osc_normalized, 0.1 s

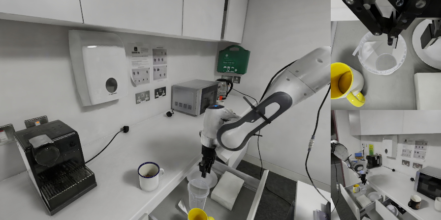R 529 119 -9, 0 6 -100, -1 -100 -6, 43. Camera 299 702 547, 60 -72 -35, -77 -64 0

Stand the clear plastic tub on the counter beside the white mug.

[0.000, 0.003, -0.001, 0.000, 0.000, 0.000, 0.03]
